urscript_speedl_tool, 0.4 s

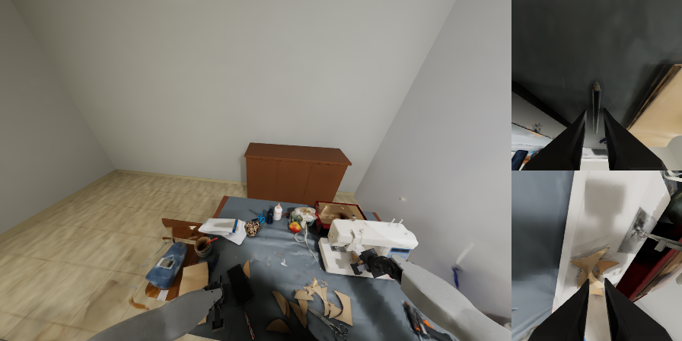R 551 777 356, 6 87 50, -26 -47 85, 24. L -157 869 239, -5 96 26, -98 1 -20, 26. Base. Camera 882, 1 55 83, 100 -1 0

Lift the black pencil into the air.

speedl(in_tool([0.039, 0.001, -0.076, -0.11, 0.08, -0.02]), a=5) # right
rq_move(183) # right
speedl(in_tool([-0.001, 0.002, -0.003, -0.02, 0.00, 0.00]), a=5) # left
rq_move(250) # left
set_base([0.000, 0.000, 0.002])
